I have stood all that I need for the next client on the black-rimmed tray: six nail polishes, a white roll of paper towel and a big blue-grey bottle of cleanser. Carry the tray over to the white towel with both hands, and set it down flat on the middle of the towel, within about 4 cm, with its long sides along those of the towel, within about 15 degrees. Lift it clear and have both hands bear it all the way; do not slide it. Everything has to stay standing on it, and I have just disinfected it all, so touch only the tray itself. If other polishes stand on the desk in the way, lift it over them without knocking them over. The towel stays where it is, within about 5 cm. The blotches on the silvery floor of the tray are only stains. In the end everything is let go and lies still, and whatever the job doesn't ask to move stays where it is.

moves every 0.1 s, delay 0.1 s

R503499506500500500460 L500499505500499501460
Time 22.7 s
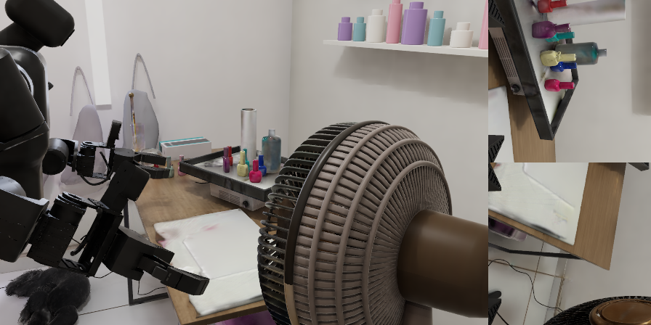C517 R479602418563559550563498422108e355551368 L448601563593524526526502404108e305580520

R507498513499499501460 L500499511499497501460
R511495524499498501460e532508475 L501496519498495502460e500500521
R515493530499498501460e543514472 L501496524498494503460e501500527
R514494533498497502460 L502494525500495503460
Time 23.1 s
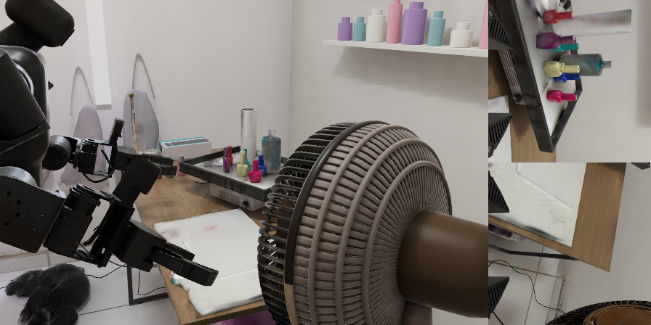C517 R483602425561562549563499422062e365557363 L448601570591529531532500405061e306581524

R517491534499497501468 L502495526499495503468
R518489536499497500481 L503493527498495503481
R518489535499498500493e564534500 L504492528499494503493e511507521
R518489536499498499500e566528504 L505492528499494502500e512506523
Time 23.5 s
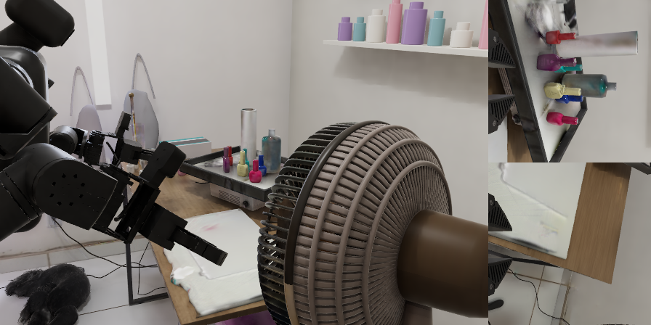C517 R488600438558565549565499424030e387569361 L448600580586534537540498408030e311584530

R518491534499498500500 L505494526499495502500
R516491535500497501500 L505495528499494503500
R518490535500497500500e564504507 L506494528499495503500
R517491535499498500500e562490499 L507493527499495502500
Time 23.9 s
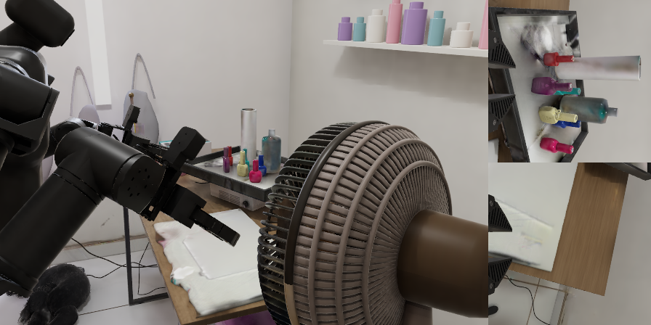C517 R494597451556567549566499425030e411577365 L450599590582539542547498411030e317588537

R514496534498498502500 L507494528499494502500
R513495535499498502500 L508494527499495502500e524508520
R514494535499498501500 L509493527499495503500e524506521
R513494535499498501500e546490517 L508495527499495503500
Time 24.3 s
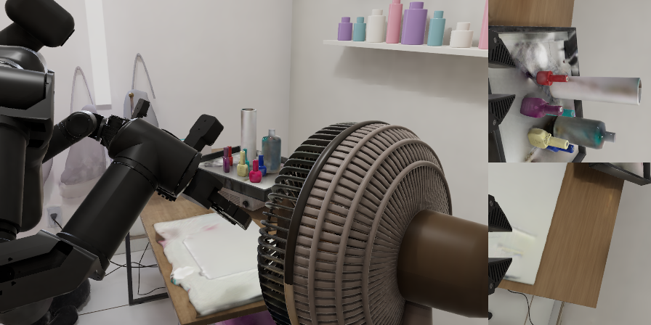C517 R499596463554569548567499426030e430575368 L453598599577543547553498415030e326591543

R513494535499498501500e542491521 L510494527499496502500
R513495534 L510495527499496502500
R513494535499498501500 L510494527499495502500
R512494536 L510495525499495502500
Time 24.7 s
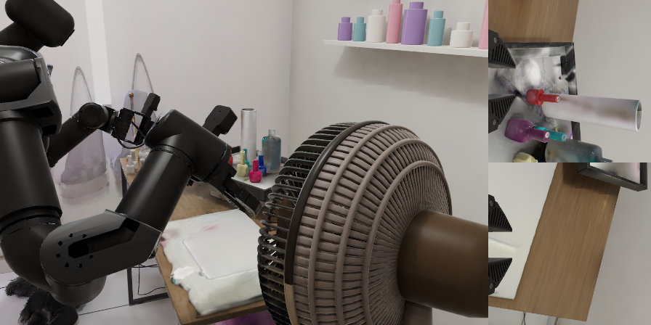C517 R504595478551572547569499427030e447573379 L457596611571548551559499419030e338593551

R513494536499499501500 L511496525499496502500
R511496536 L513497524498497502500
R511495536500498501500 L513497524498497502500
R511496535499498502500 L513497524499496502500
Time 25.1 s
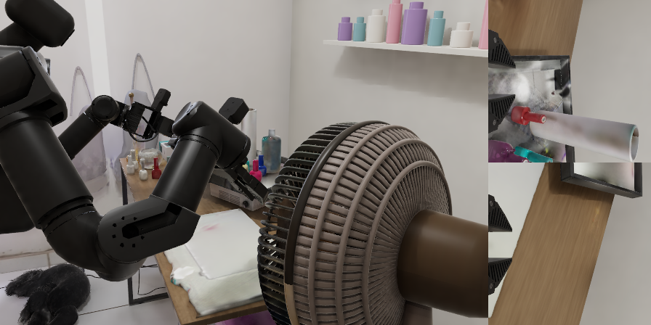C517 R509594491549573547570499428030e457573393 L461595621567551554563499422030e348593556

R511496535 L513498523499496502500
R510496536 L514499522499497502500
R510498535499499501500e515490531 L514499523499497502500
R509498535e515487530 L515500522499497502500
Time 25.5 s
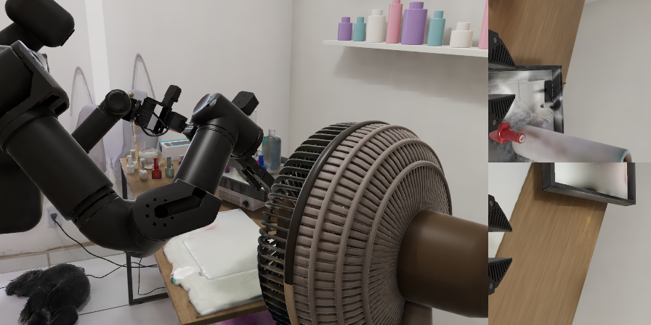C517 R513593503548574547570500429030e462571405 L466595629563554556567499425030e357591561

R510497535 L515500522499498501500
R509499536500499501500 L516500521499498501500e515488517
R509500536 L516501522499498502500
R509500535499499501500 L516502521499498502500
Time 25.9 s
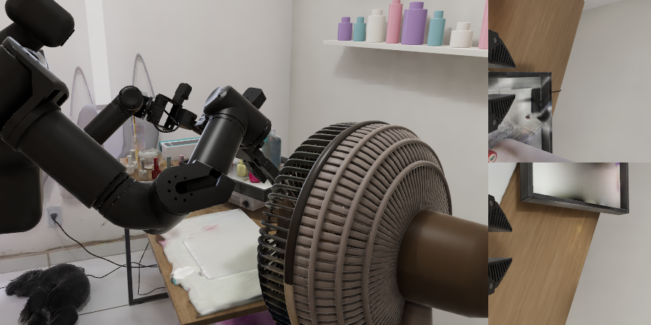C517 R517593519546575547571500429030e467566419 L472596639559556557569500428030e365586568

R507501536 L517502521
R507502535 L517502519499499501500
R507503534 L516503519499498501500
R506503530 L516502516
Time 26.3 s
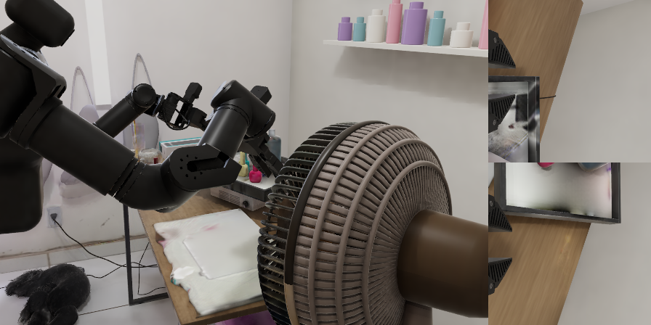C517 R521595533545576546571500430030e468561431 L479597647557558558571500430030e371581572

R505503528e505483520 L515503514
R504504524e505483517 L512503513
R504504520 L511503512
R503504518 L510503510
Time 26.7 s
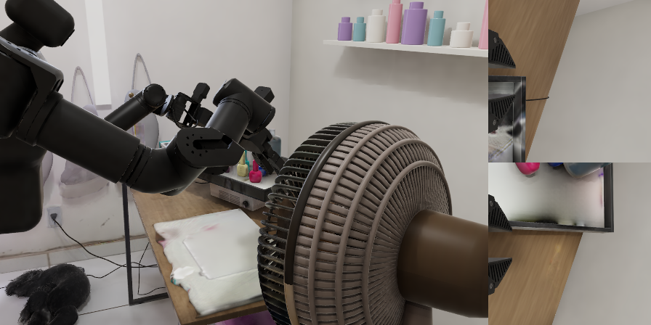C517 R522596542545576546571500430030e469557438 L484598653557558558572500430030e376578575

R502504517 L509503508
R502504515 L508502507
R501504513e502487510 L507502507
R501504511e503487507 L506501507
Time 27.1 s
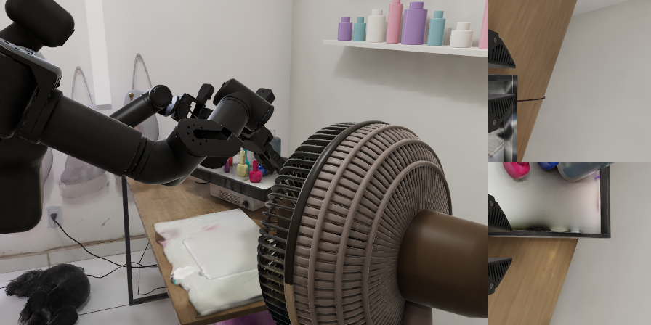C517 R523598549545576547571501430030e469554443 L487599656557558558572500430030e379575576

R503503508 L505502506
R502502505 L503501503
R500501506 L503501502
R501501506 L503500503
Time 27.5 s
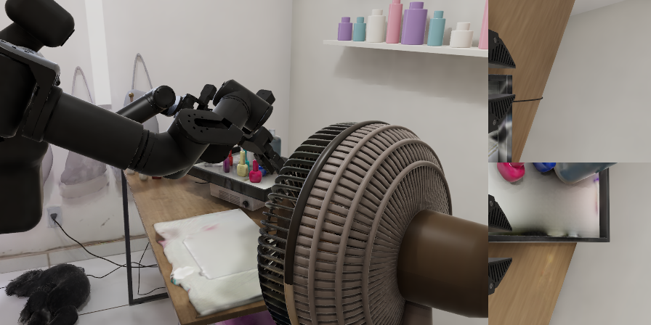C517 R524600551545576546571500430030e469551445 L489600657557558558572500430030e381574576

R500501505e503491503 L503500502
R500501505e503490502 L503501502
R503502503 L503501503
R501501502 L502501502
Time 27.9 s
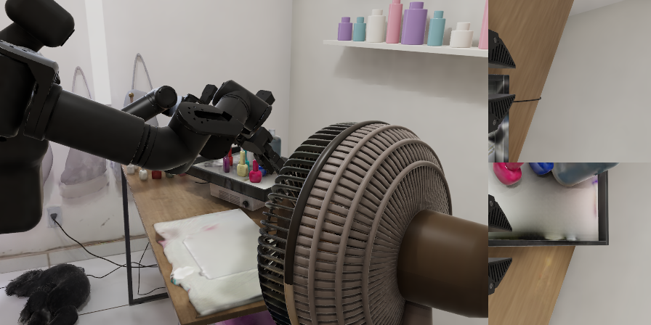C517 R524600553545576546571500430030e470549446 L490600658557558558572500430030e382573577

R500501503 L502500501
R500501504 L503500502
R500501504e501493503 L502500501
R500500502e502493502
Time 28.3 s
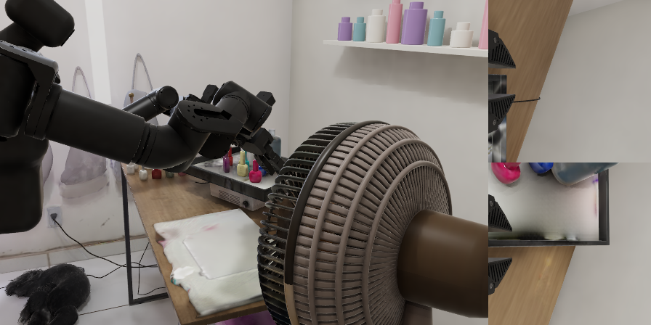C517 R523601554545576546571501430030e469548447 L490600659557558558572500430030e383573577

R502499499
hold
hold
hold
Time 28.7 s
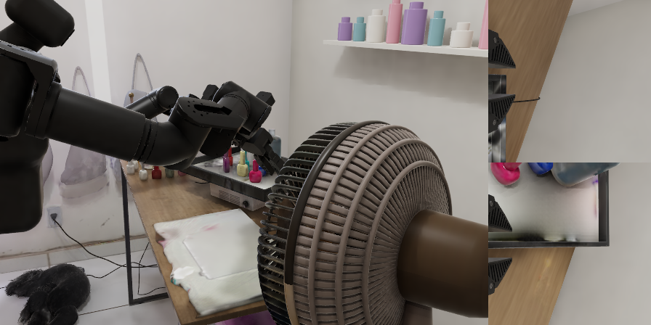C517 R524601554545576546571500430030e470548447 L491600659557558558572500430030e382573577

R500510500 L499511500
R500520500 L498521501
R499530498 L496530500
R498530498499499501500 L497529499
R497520499 L498519499
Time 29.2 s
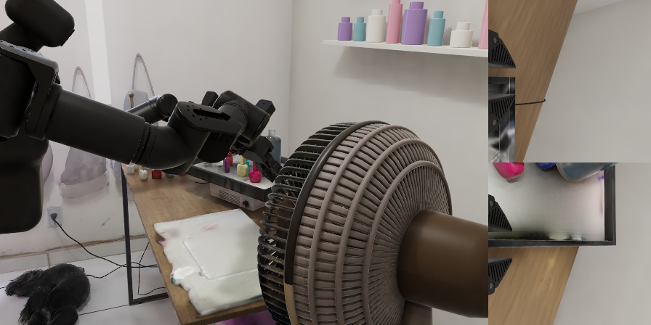C517 R524610554545576547572500430030e469550447 L490609659557557559572500430030e381574576

R498512499 L499512499
R498509501 L500508500
R498508500499500500470 L500507499500499501470
R498504500499500500470e501497501 L500504499500499501470
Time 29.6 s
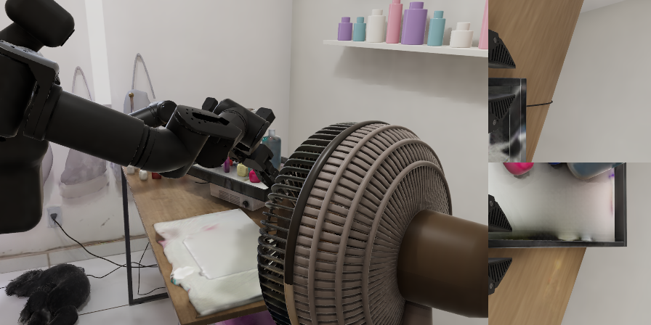C517 R524613554545576547572500431026e468551447 L489612660557558559572500430025e381575575

R499502501500500500480 L501501499499500500480
R500501500500500500491 L500501500500500500491
R500501500500500500491 L500501499500500500491
R500501500500500500491 L500500499500500500491
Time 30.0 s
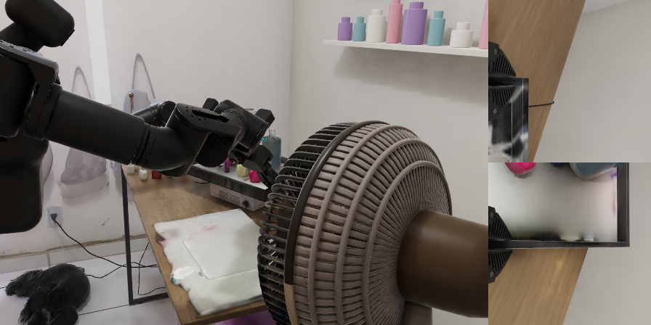C517 R524613554545576546572500430010e468550447 L489613659556558559572500431010e381575575

R500497500 L500497499
R500492500 L500493499
R499485500 L501485500
R500479502 L502478501
R502477504 L502474503
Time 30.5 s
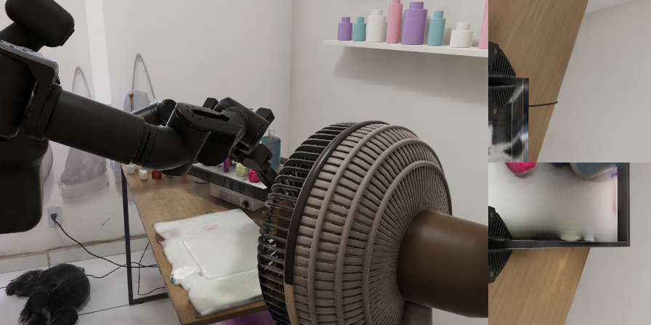C517 R523612552544578545572500430010e469550446 L489612658555560558572501431010e381575575

R503476505 L503474504
R503483504 L503481504
R502488504e503492500 L503486504
R502490504 L503488504
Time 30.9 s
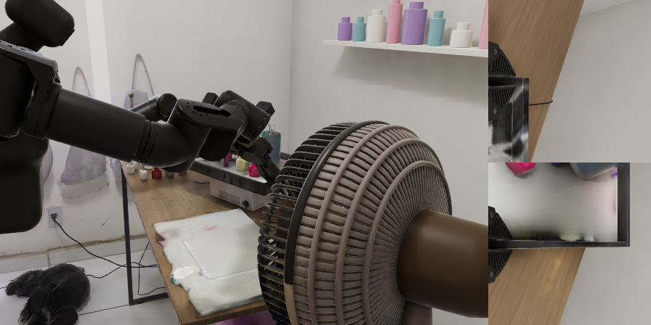C517 R523608553544578545572500430010e470548446 L489608658555560558572501431010e382574576

R503490504 L503488503
R502491504 L503489503
R502492504 L502491503
R501494503 L502493502
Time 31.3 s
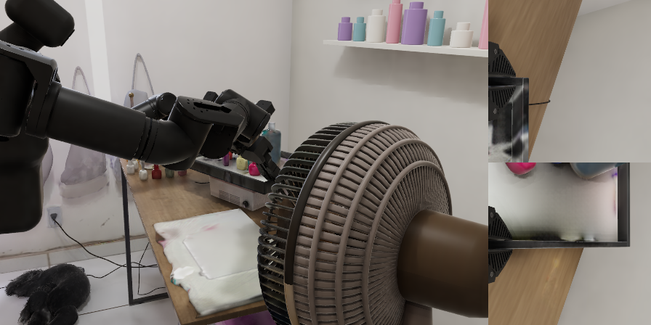C517 R523607553545577546572500430010e470547446 L489607659556559558572501431010e382574576

R500495502 L501496502
R500498502 L500498501
hold
hold
